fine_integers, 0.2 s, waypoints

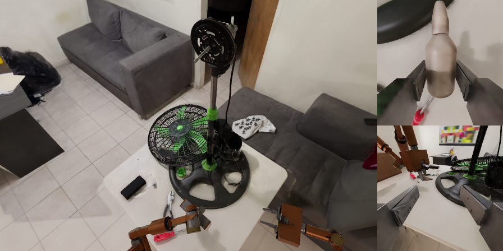R 598 -272 177, 30 93 -21, 95 -30 1, 50. L 592 35 59, 14 -10 -99, -60 -80 0, 28. Base. Head 0 60. Camera 297 36 1187, 63 7 -78, 9 -100 -2
59783,-27250,17683,-16075,-11830,-13079,5043,59241,3514,5859,29168,-9819,2536,2845,0,0,0,3,10496

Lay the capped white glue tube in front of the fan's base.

59786,-27241,17680,-16063,-11834,-13079,5067,59265,3354,5064,29159,-9748,2590,2231,-2,0,6,0,10468
